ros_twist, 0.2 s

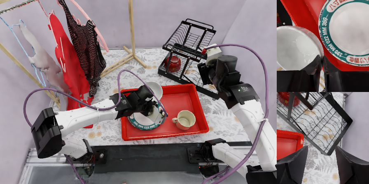R 317 -296 280, 88 -9 -46, 12 -91 41, 55. L 233 -6 149, 37 -51 -77, -67 43 -61, 5. Camera -128 22 850, 52 2 -86, 0 -100 -3

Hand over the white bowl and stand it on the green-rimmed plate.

right_twist: {linear: {x: -0.006, y: -0.094, z: -0.066}, angular: {x: 0.44, y: 0.00, z: -0.07}}
right_gripper: {position: 0.061}
left_twist: {linear: {x: -0.073, y: 0.034, z: -0.040}, angular: {x: 0.15, y: 0.39, z: 0.05}}
left_gripper: {position: 0.000}
